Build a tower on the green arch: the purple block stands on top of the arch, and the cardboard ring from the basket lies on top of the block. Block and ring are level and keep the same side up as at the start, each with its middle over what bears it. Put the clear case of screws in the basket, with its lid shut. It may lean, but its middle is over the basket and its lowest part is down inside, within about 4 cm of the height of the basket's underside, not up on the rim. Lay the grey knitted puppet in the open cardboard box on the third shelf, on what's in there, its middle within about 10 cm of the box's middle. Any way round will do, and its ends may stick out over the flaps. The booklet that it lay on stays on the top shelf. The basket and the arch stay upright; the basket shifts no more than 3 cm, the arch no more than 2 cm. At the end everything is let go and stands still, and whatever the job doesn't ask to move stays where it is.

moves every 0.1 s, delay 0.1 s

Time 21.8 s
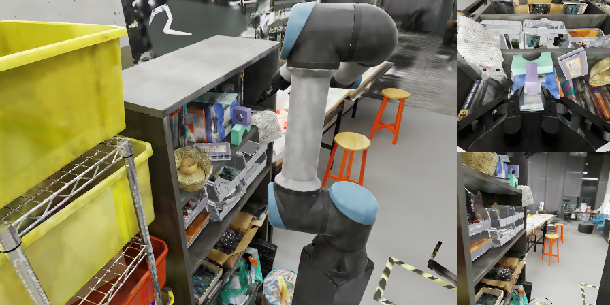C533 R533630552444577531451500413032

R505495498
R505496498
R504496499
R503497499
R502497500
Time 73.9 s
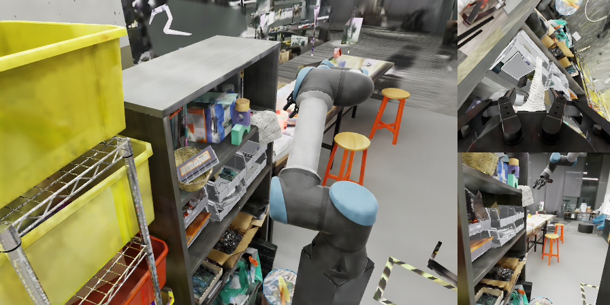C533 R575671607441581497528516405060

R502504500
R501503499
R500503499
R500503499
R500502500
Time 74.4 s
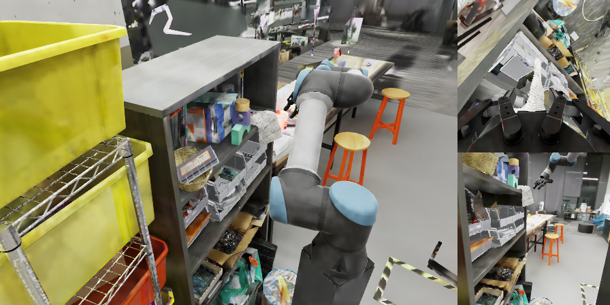C533 R576672607442581496527515405060

hold
hold
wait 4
R496504499
R493509498
R490514497
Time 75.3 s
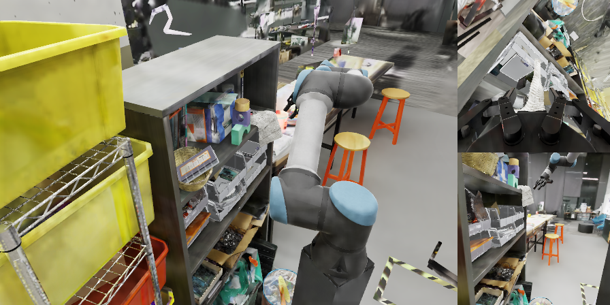C533 R576673607442581495527514405060

R487517497
R485517497
R487513497
R486513497
R486513497
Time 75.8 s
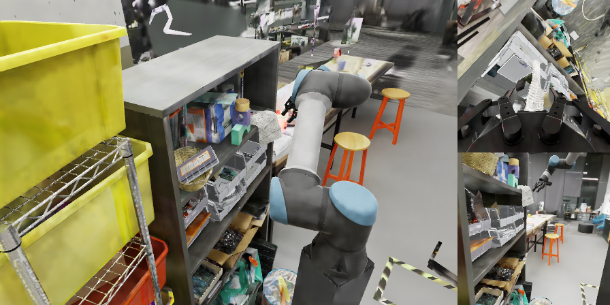C533 R573678606441581495527514405060

R485514497
R485514498
R486513498
R488510498
R489510498
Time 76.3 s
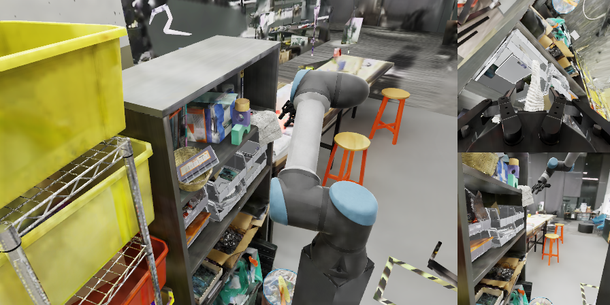C533 R569683605442581495527514405060

R489510499
R489510499
R489510499
R490510499
R491510499
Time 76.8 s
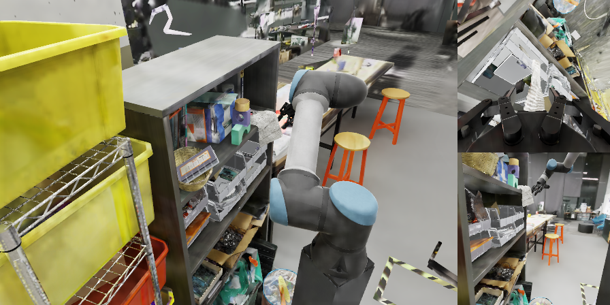C533 R567686605442581496527514405060

R491510499
R493508499
R493507499
R493507498
R493507498
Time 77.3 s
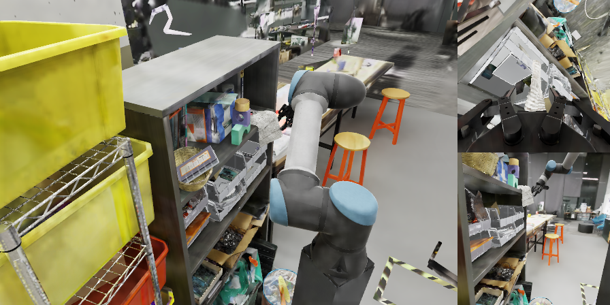C533 R565688605442581496527514405060

R493507499
R494506499
R494506499
R494506499
R494505499
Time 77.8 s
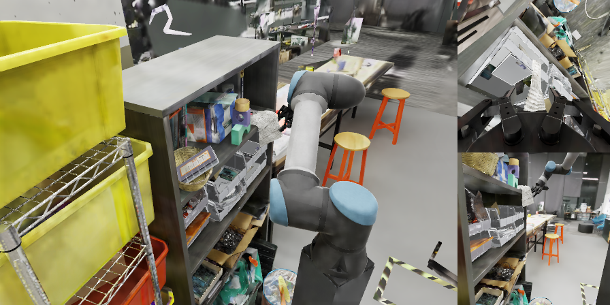C533 R564690604442581496527514405060

R495505499
R495505499
R495505499
R495505499
R495505499
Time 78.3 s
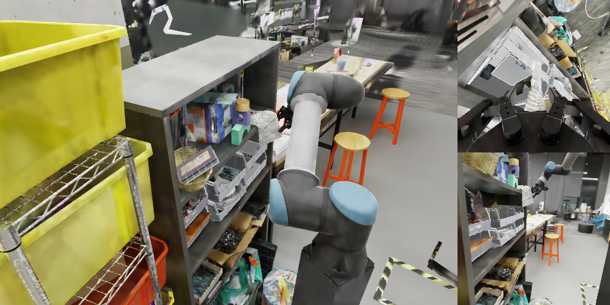C533 R563691604442581496527514405060

R495505499
R495505499
R495505499
R495504499
R496503499
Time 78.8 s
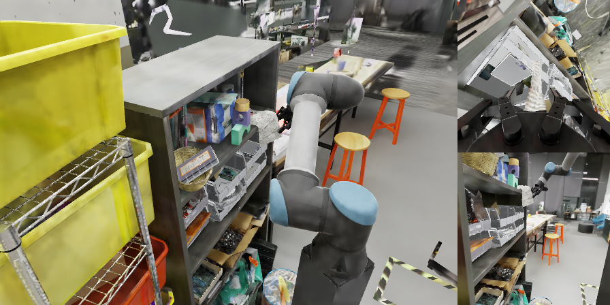C533 R562692604442581496527514405060

R496503499
R497502499
R497502499
R498501499
hold
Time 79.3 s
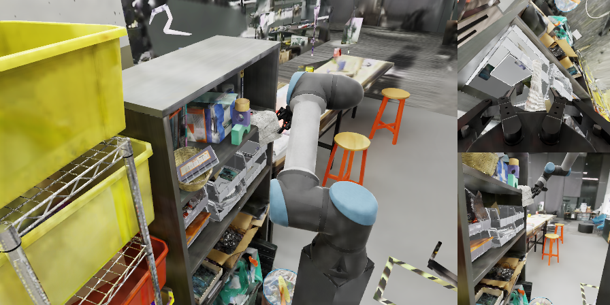C533 R562692604442581495527514405060

hold
hold
hold
hold
R501499501500500500460
R500499501500500500460
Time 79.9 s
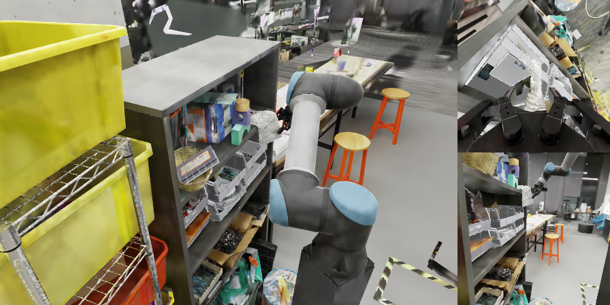C533 R561693604442581495527514405060

R500499501500500500460
hold
R500500500500500500460
R500500500500500500468
R500501500500500500480
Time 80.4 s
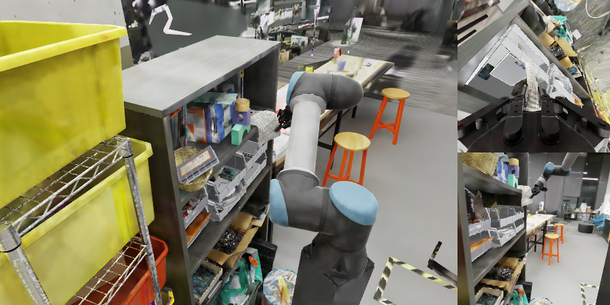C533 R561692604442581495527514405020

R500501500500500500480
R500501500500500500485
R500500500500500500485
R500500500500500500486
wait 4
R505488497500495500490
R510475494500489500490
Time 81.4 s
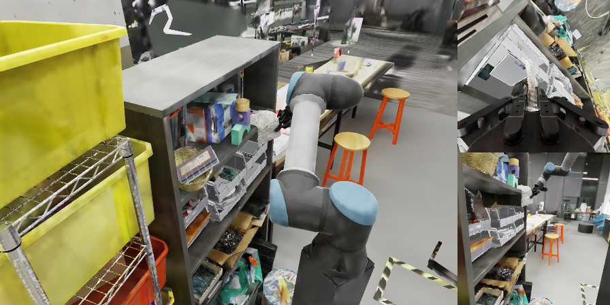C533 R561692604442581495527514405014

R517463489500485500490
R524455486500483500490
R532451482500484500490
R539448479500486500490
R547448475501490500490
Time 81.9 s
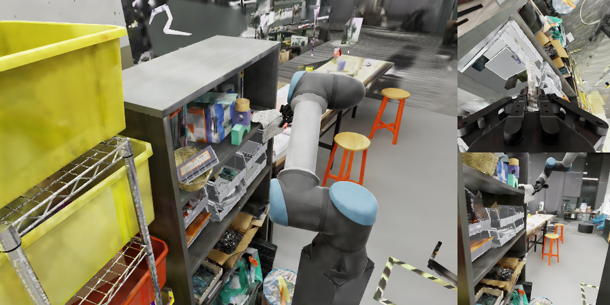C533 R566683601443581487540514410014

R553449472501494500490
R557450470501497500490
R559452468
R560453467
R560453466
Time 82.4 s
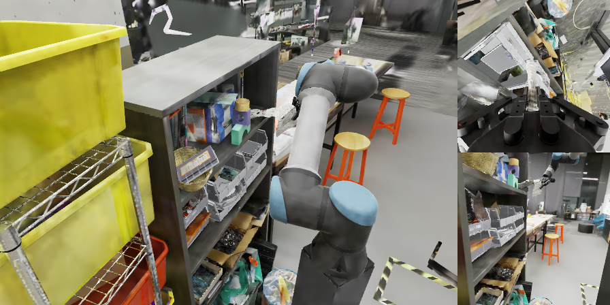C533 R581669593443581483546514413014

R561454466
R561454466
R561454465
R561454465
R546464473
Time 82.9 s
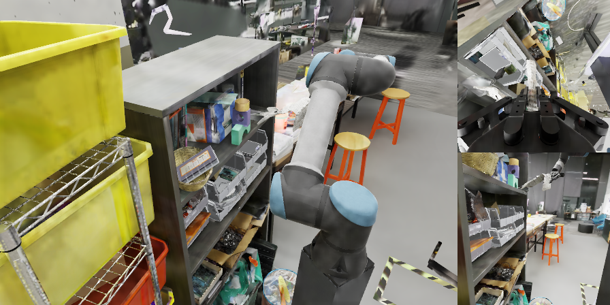C533 R599656584443581483546514413014

R532474481
R519484488
R510490493
R505494496
R501498499
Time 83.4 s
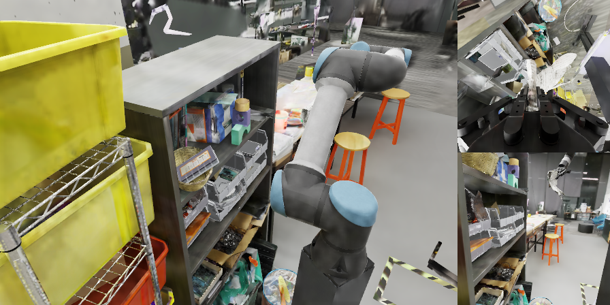C533 R608649578443581483546514413014

hold
R497502502
R497503502
R497503502
R497503502
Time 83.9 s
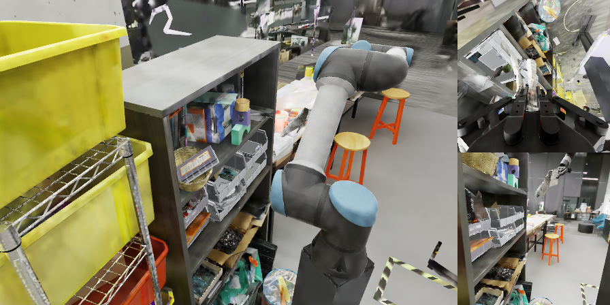C533 R609648577444581483546514413014

R497502502
R498502501
R499502501
hold
hold
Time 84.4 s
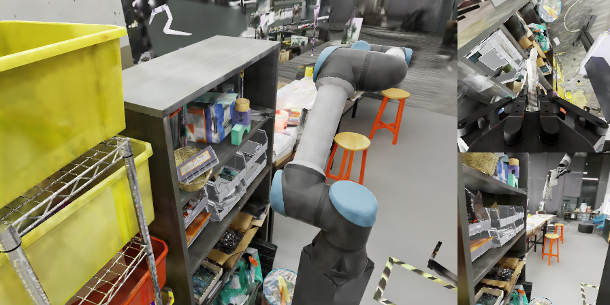C533 R608649578444581483546514413014

hold
hold
hold
hold
R501508499499501501490
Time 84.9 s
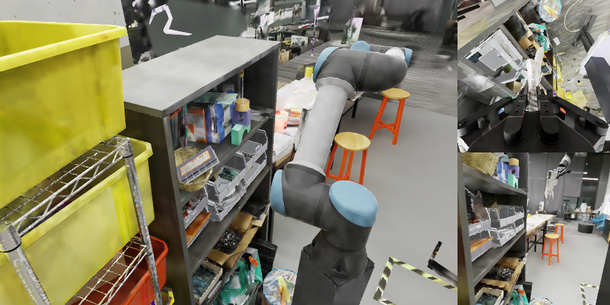C533 R608649578444581483546514413013

R501531498497503502490
R500567496495507505490
R498609490491512507490
R493649479488516510490
R493627480489514509490
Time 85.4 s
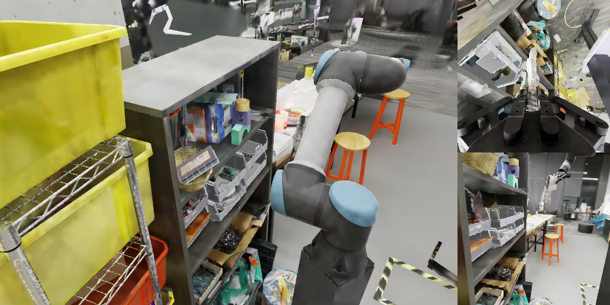C533 R608662577440578483542512410013

R485648465487517510490
R487610471490513508490
R477633454487516510490
R481601462490512508490
R469625442486516510490
